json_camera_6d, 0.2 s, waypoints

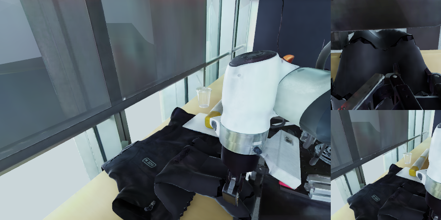R 174 221 409, 9 91 41, -56 38 -74, 35. Camera 444, -9 -91 -41
{"arm": {"position": [0.174, 0.221, 0.409], "rotation": [0.826, 0.163, -0.540, -0.557, 0.382, -0.737], "gripper": 0.035}}

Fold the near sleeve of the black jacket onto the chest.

{"arm": {"position": [0.172, 0.220, 0.410], "rotation": [0.823, 0.167, -0.543, -0.561, 0.382, -0.734], "gripper": 0.000}}
